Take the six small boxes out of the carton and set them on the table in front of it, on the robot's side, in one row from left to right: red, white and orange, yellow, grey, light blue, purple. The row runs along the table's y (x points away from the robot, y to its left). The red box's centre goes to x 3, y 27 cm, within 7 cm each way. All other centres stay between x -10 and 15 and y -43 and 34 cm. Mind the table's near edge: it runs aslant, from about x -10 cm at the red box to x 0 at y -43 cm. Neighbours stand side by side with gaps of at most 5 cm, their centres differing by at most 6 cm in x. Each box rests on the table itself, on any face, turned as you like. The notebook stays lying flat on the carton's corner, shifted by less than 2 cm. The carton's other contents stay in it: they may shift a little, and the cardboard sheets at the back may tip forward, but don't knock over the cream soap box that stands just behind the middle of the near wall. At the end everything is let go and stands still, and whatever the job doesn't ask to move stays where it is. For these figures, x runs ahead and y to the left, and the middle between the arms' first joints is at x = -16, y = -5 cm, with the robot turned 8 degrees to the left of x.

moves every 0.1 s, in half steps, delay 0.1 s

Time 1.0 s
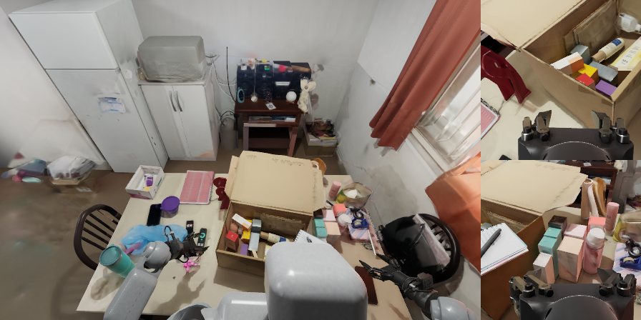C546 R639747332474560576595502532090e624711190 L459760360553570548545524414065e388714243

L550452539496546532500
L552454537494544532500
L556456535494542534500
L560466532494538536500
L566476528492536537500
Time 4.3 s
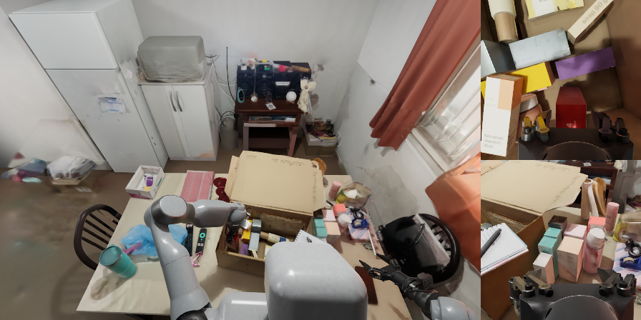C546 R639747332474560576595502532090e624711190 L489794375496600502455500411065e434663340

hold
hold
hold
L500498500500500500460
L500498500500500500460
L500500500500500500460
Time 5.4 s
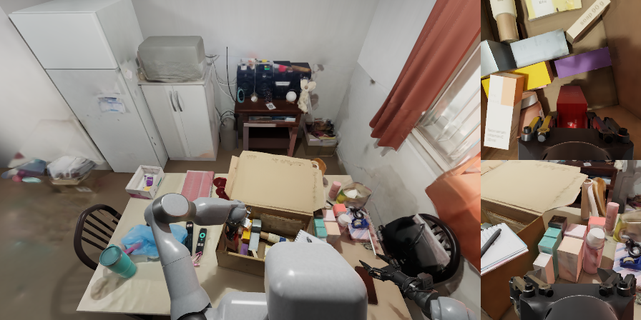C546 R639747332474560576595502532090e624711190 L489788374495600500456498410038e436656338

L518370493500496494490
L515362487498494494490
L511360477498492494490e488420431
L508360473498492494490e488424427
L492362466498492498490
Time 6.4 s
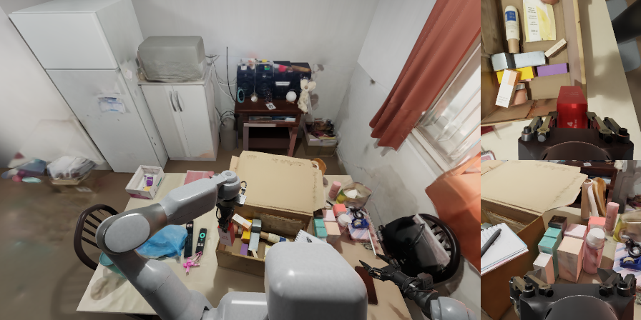C546 R639747332474560576595502532090e624711190 L484727355498600490467490406038e425628304

L416508407493492510490
L419536413494492508490
L424576430498492506490e473502446
L431602446502494504490e482504465
L435620458502494504490
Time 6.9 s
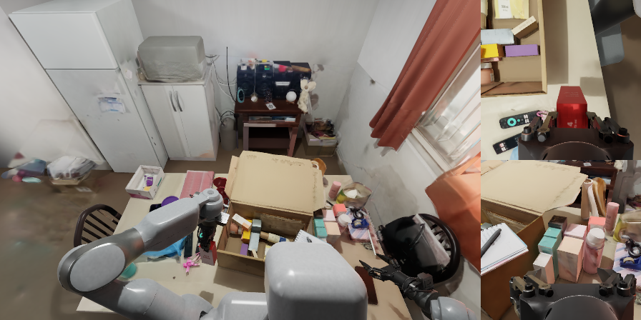C546 R639747332474560576595502532090e624711190 L466731337492599488474486404039e418624286

L444626467504494502490
L450630473504496500490
L452632471504496498490
L460628474506496498490e483536549
L471624476504496496490e491538559
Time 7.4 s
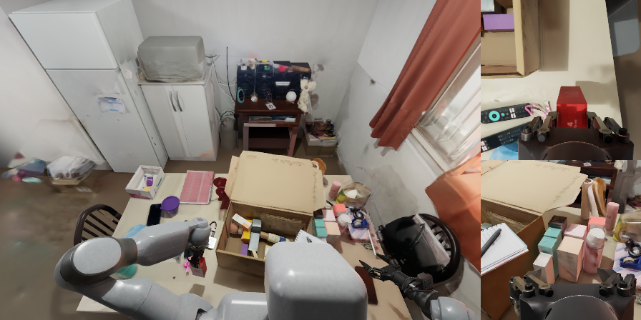C546 R639747332474560576595502532090e624711190 L450766332491600495478493403039e409634291

L479608481504498498490
L487596483504496496490
L493574488
L495560490502498498490e511522547
L498540500e522504539
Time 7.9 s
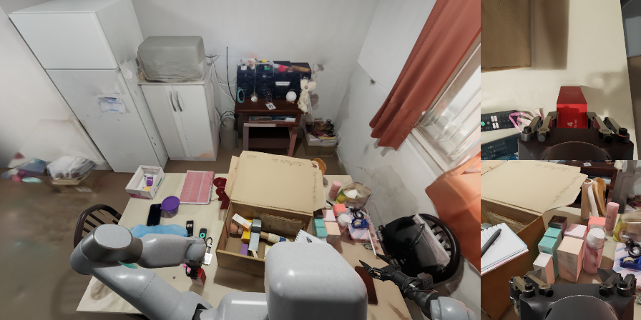C546 R639747332474560576595502532090e624711190 L447790329494600500479498402039e406645303

L494524496
L496512498
Le508494506
Le508490502
hold
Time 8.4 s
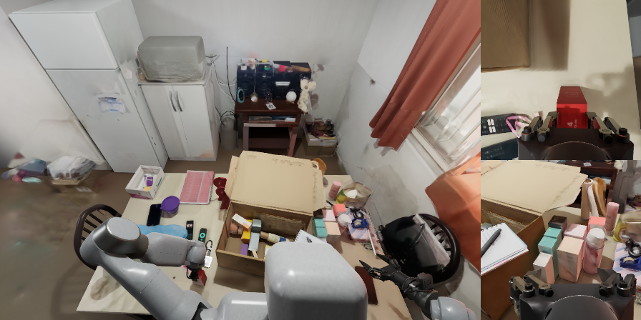C546 R639747332474560576595502532090e624711190 L446795329495600500479499402039e408646309

hold
hold
L500498500500500498525
L500498500500500498525
L498476502500500500523
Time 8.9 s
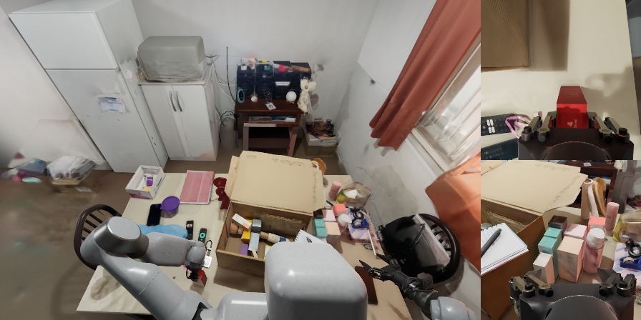C546 R639747332474560576595502532090e624711190 L446795329495600500479499402049e409644308

L498456498500500500507e533444478
L504420502e545416449
L502396504500502502500
L525394543502508500500
L542402574504514498500
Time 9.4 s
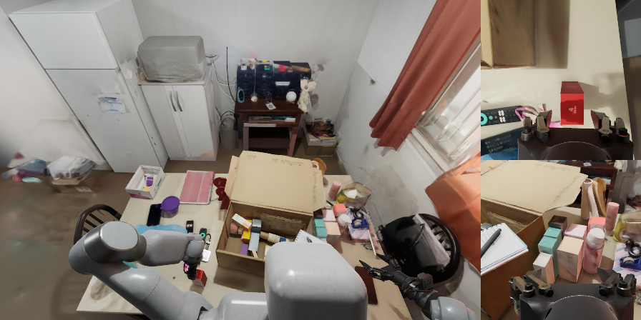C546 R639747332474560576595502532090e624711190 L447778330495600499478498402063e416631298

L556418607510518493500
L565432620510518491500e513498517
L573448622508518492500e511512543
L579454623509520489500
L587466617507520488500
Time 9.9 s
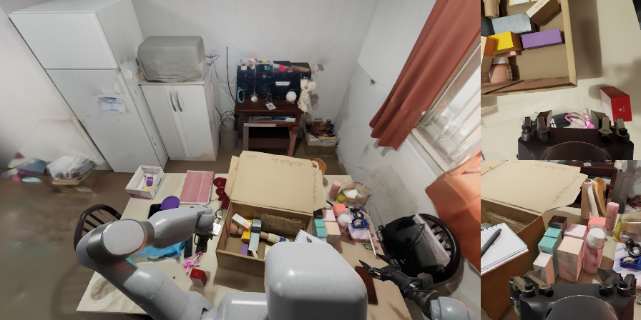C546 R639747332474560576595502532090e624711190 L463760355501600505463504407063e422627300

L593474613507518488500
L601486608507518488500
L604494606507518488500e537538578
L600518600505518488500e537552586
L598538592505516488500
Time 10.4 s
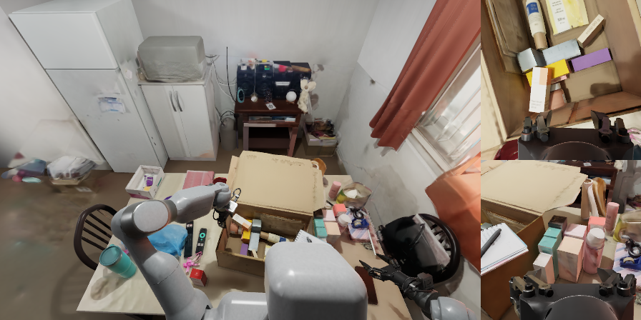C546 R639747332474560576595502532090e624711190 L487757382512599509449514415063e432633318

L570568568503512490500
L547588545502510494500
L521588521498506498500
L513574509
L504548506e495538522
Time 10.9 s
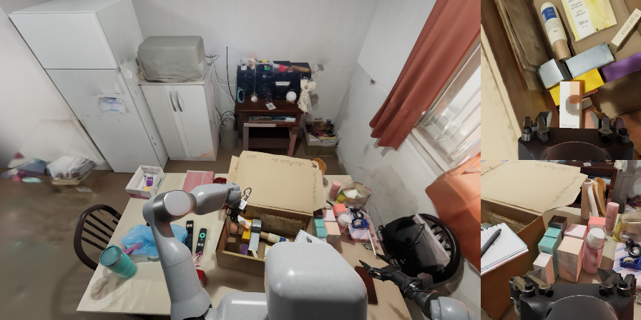C546 R639747332474560576595502532090e624711190 L502774395519598510443519420063e441646334

L500532502e491530515
L502512502
hold
hold
hold
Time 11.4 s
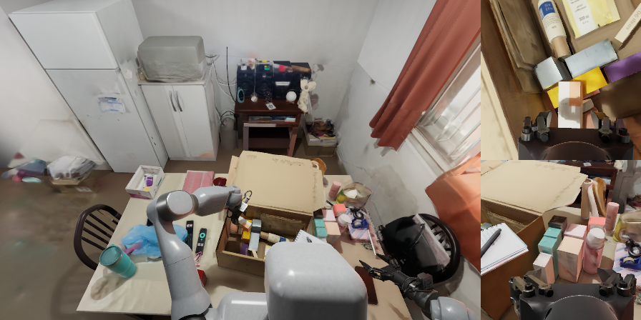C546 R639747332474560576595502532090e624711190 L502780396519598509443519420063e441652338

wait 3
L502516502
L506534504
L508550502
L508552504
L504544504e503538518
L502536504e499534514
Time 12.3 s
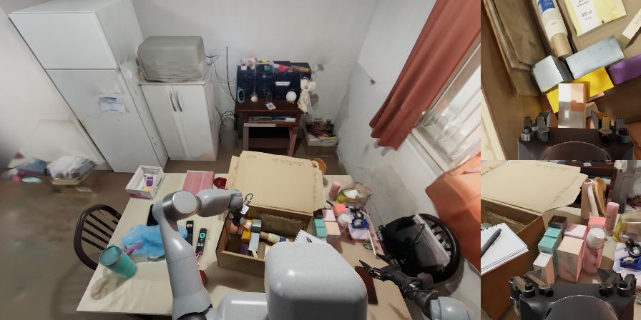C546 R639747332474560576595502532090e624711190 L504789397520598510443519420063e443657341

L506524502
L504514502
L502506502
hold
hold
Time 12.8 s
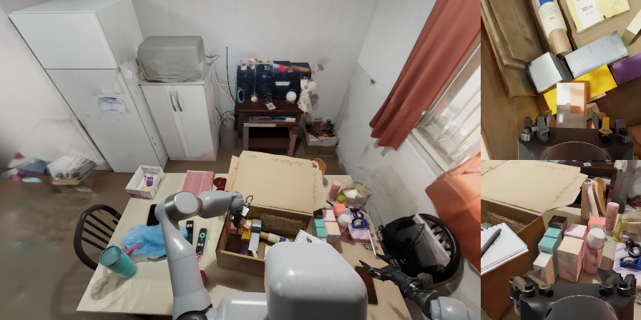C546 R639747332474560576595502532090e624711190 L504793398519598510443519420063e443661343

hold
hold
L502500498500500500460
L502500498500500500460
L502500498500500500460
L500500498500500500461
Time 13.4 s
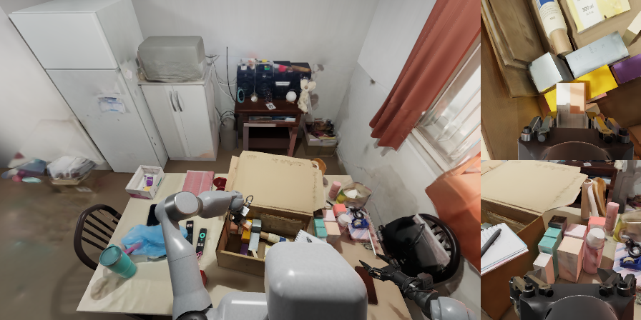C546 R639747332474560576595502532090e624711190 L504793398519598510443519420039e443661343

L502480496498498500462
L502458494498494500463
L507420484496486498463e472464474
L508394471494478498490e464452462
L507382447492472498490
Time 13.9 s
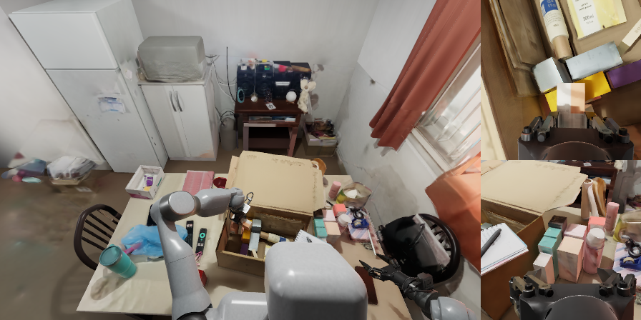C546 R639747332474560576595502532090e624711190 L504783395518598508449516415037e440656339

L500384426490468501490
L484400401488464503490
L475414389486462501490
L467430378484462501490
L463438378484460503490e455448417
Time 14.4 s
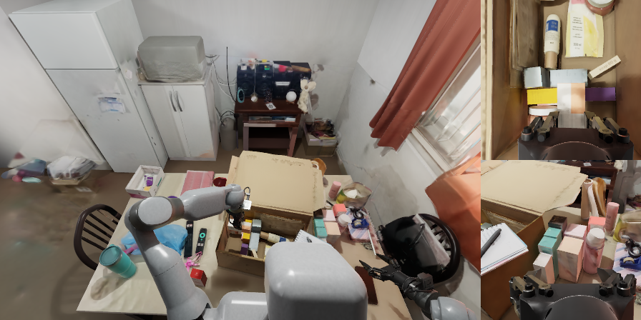C546 R639747332474560576595502532090e624711190 L500758373515599502481505402036e430641324

L460448374486460503490e472434405
L451454377488460505490
L444470373486456505490
L442480375486454507490e540410367
L437510386487454509490e542432393
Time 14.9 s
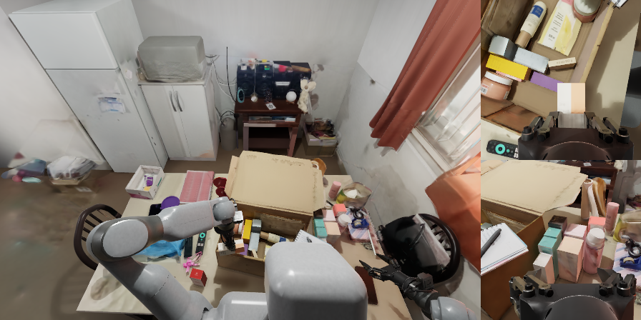C546 R639747332474560576595502532090e624711190 L490747341514599494520492402036e426625300

L438534402488452509490
L439570425488450509490
L445592447488448509490e544490533
L450616471490446509490e567500586
L447630489495444512490
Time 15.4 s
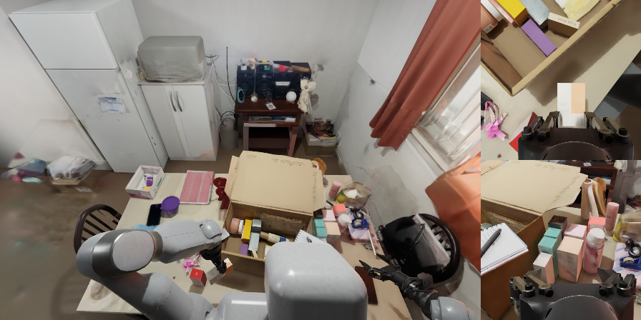C546 R639747332474560576595502532090e624711190 L477761323511599492561487422036e434618293

L456636495501442512490
L464636498507444514490
L472630498511452513490
L478626499513456513490e477628618
L488608501511466509490e467630592
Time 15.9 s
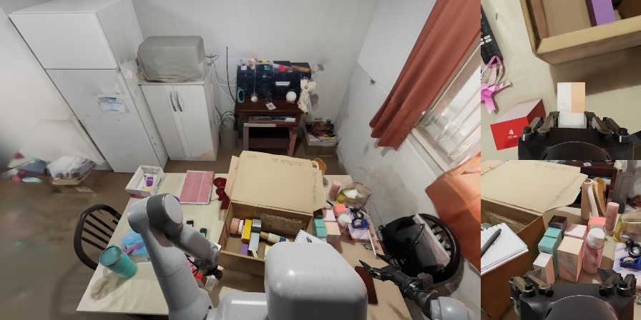C546 R639747332474560576595502532090e624711190 L467795325502600504592500460036e440635324

L496594500508474506490
L498574504508482504490
L496562500506486502490e476584531
L498540502504492502490e469560514
L500526502502494500490
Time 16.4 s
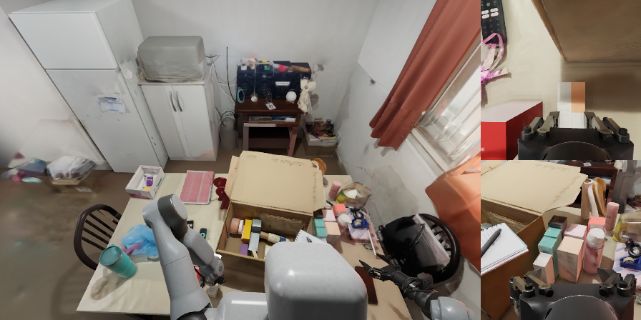C546 R639747332474560576595502532090e624711190 L465815325495599511597507478036e435659339

L502510506
L498504502
hold
hold
L500500502500500500524
L500500502500500500524
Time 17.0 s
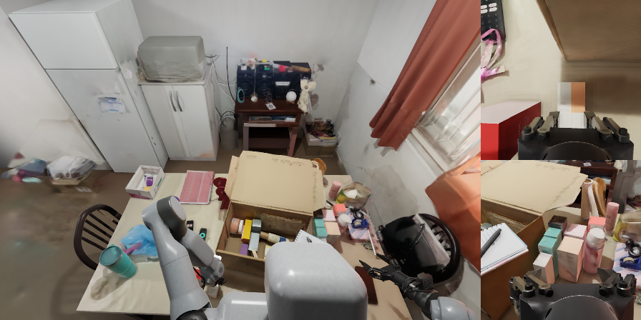C546 R639747332474560576595502532090e624711190 L466817326495599512598507480036e433663339

L502478500498500500522
L502454500498502500507
L512414503496506498500e454426439
L518388503492508498500e441408411
L520366525494510494500
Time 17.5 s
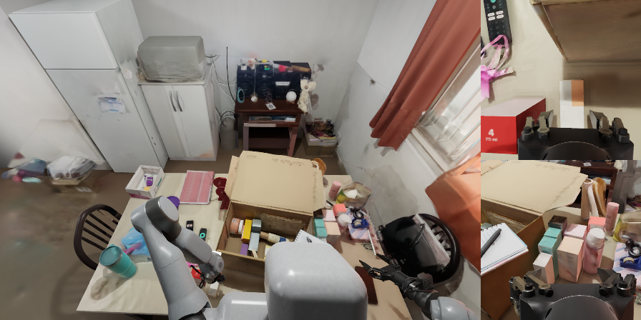C546 R639747332474560576595502532090e624711190 L466805325495600508597507477059e428653331

L510358539496512492500
L501356546504512494500e457406354
L497356542508512496500e467422352
L506364536514510495500
L512370539520508495500
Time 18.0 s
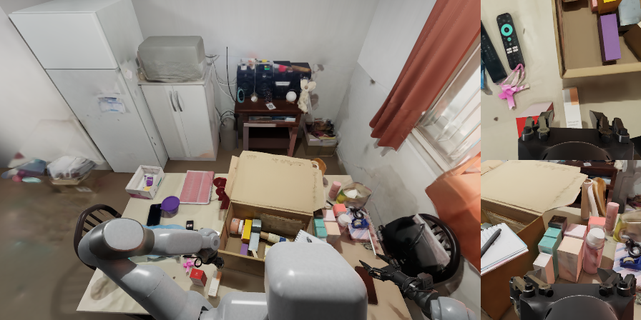C546 R639747332474560576595502532090e624711190 L468770333500600507594502466059e419629300

L535404550522510493500e529450418
L554432569523512491500e550454467
L567476590522510493500
L581506607519508491500
L582526603511504489500
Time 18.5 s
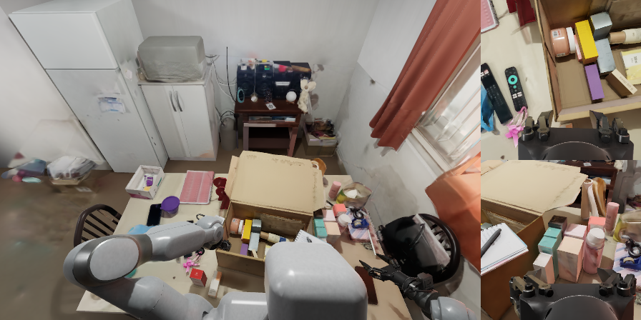C546 R639747332474560576595502532090e624711190 L480753351509596525591502459059e426621290

L580530601507500490500
L578536596504496492500
L575540590500494494500
L569558578496488498500
L564572572492482500500e547578609
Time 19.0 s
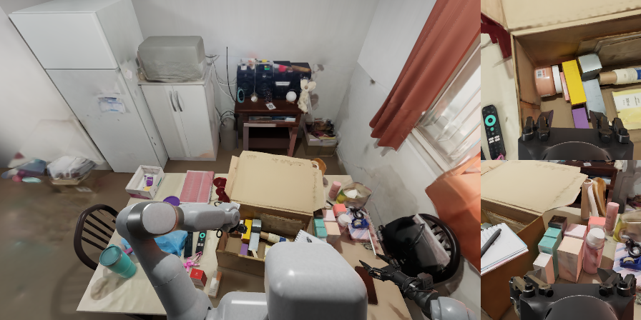C546 R639747332474560576595502532090e624711190 L499762374515594529592497462059e438630316

L547592549484480507500e491634619
L536604534478478507500
L527594514478480505500
L518578507480482505500e457680557
L514548503486488503500e474626530
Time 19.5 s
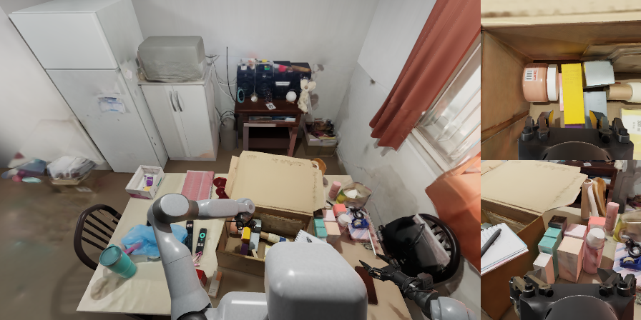C546 R639747332474560576595502532090e624711190 L507785383503598517598501478059e437661341

L512532501492492500500
L508510504
L504504500
L504500498
hold
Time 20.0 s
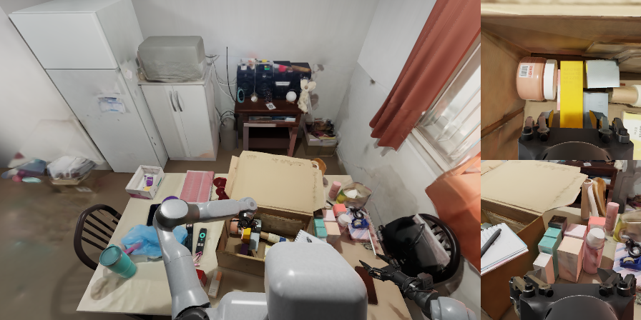C546 R639747332474560576595502532090e624711190 L508790384501599513599501483059e434678344

hold
L502518500
L502536502
L500548500
L498552500e496556504
L498546500e492556502
L500538498
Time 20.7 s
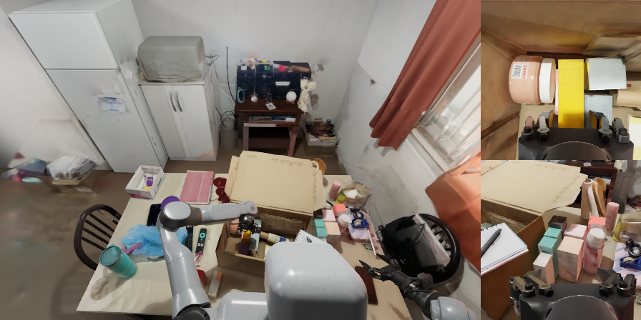C546 R639747332474560576595502532090e624711190 L508800384501599513598502483059e435684346

L500520504
L502512504
L502506502e496518498
Le494516498
hold
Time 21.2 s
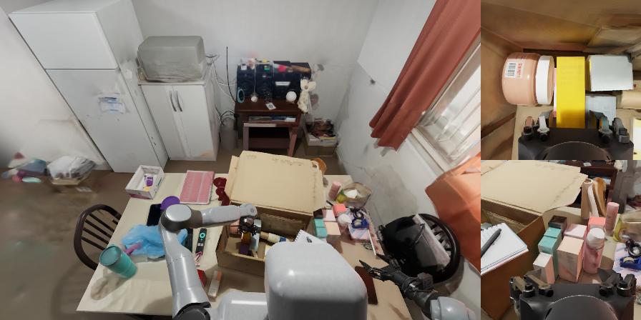C546 R639747332474560576595502532090e624711190 L509804384501599512598501483059e435690346

hold
hold
hold
L498500500500500500460
L500500500500500500460
L500500500500500500460
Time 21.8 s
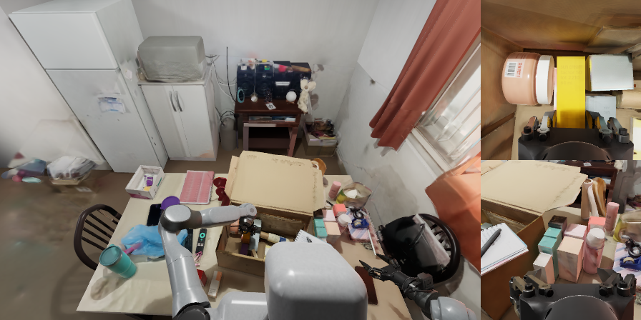C546 R639747332474560576595502532090e624711190 L509804384501599512599501483043e434691346

L500498500500500500464e492514496
L500478498502502494466e473508488
L502460496505502490466
L492422492511508485466
L487396487513514481490
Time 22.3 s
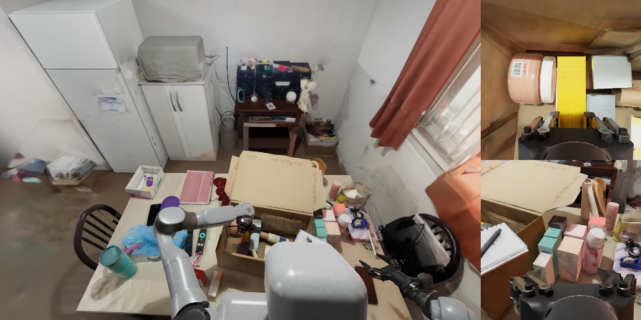C546 R639747332474560576595502532090e624711190 L507799384505599515598497482035e427690342

L475380479515516481490
L470380470513516481490
L462388464511516485490
L458394464509514489490e429450416
L455398457508512494490e441444415
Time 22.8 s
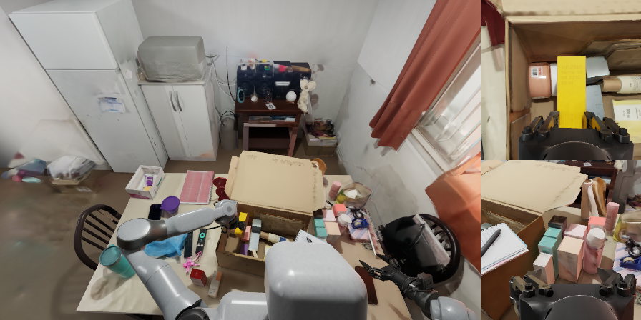C546 R639747332474560576595502532090e624711190 L499771378522595522594485469035e406678324

L447402455506510496490
L442408441502508498490
L426408434502504502490e549266353
L413424413500502504490e574284329
L398436400498498506490e595318312
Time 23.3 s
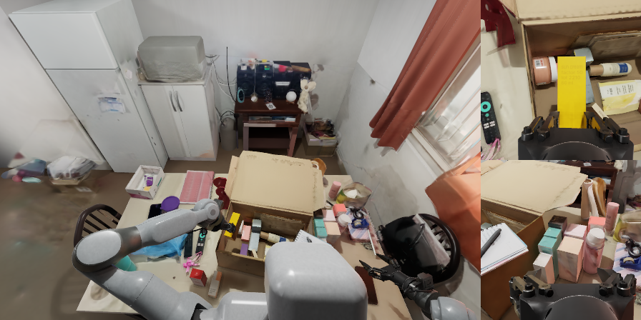C546 R639747332474560576595502532090e624711190 L487748363529593521590481460035e405644297

L403464388490496507490
L417486383486496505490
L427502380482494505490e600434398
L431508382478494503490e602446424
L442524395476496503490
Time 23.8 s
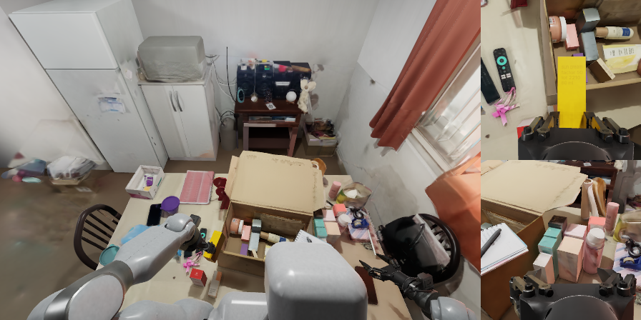C546 R639747332474560576595502532090e624711190 L469741337527595513591480464035e426616263

L452534409476496503490
L482560429474496504490e538482568
L497584450472496504490e542484628
L520612463474500506490
L537626478480500507490
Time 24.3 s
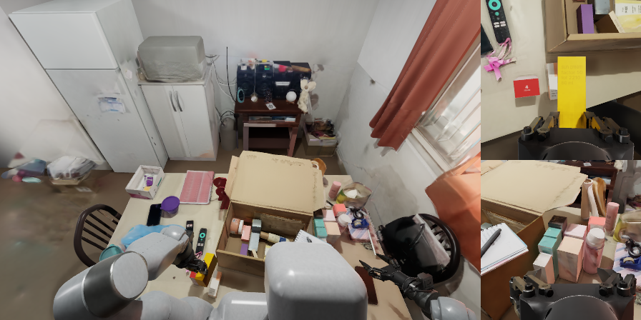C546 R639747332474560576595502532090e624711190 L461756317524597492593475473035e438612275

L553628479488500509490e519554685
L559626478496498508490e512576670
L557624475505500510490
L557622475509498512490
L547604475511498513490e487622623
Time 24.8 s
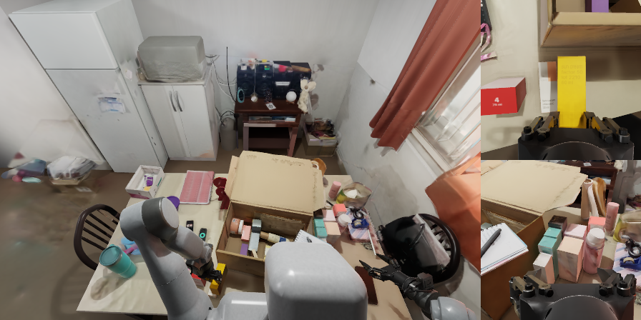C546 R639747332474560576595502532090e624711190 L472788316516599493596483477035e441628317

L537590480515498513490e472632600
L531572486514496507490
L523560485512496507490
L512548491510496507490e491594545
L510540491508498506490e474588530
